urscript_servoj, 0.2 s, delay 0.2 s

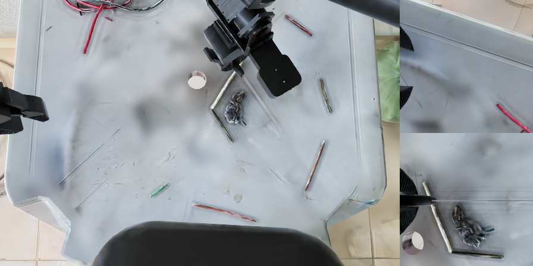R joints -91 -19 105 -74 38 -62 53, 438 -68 56, 6 -5 -100, -55 83 -7, 14. L joints -7 87 -20 -125 158 35 57, 315 265 108, 10 -29 -95, 29 -91 31, 41. Camera 138 10 851, 20 -2 -98, -1 -100 2
servoj([-1.5874, -0.3236, 1.8268, -1.2886, 0.6717, -1.0793, 0.9199]) # right
rq_move(217) # right
servoj([-0.1227, 1.5249, -0.3455, -2.1770, 2.7641, 0.6110, 0.9945]) # left
rq_move(143) # left

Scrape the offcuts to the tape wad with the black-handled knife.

servoj([-1.6028, -0.4308, 1.8278, -1.3569, 0.7691, -1.1233, 0.8759]) # right
rq_move(255) # right
rq_move(140) # left
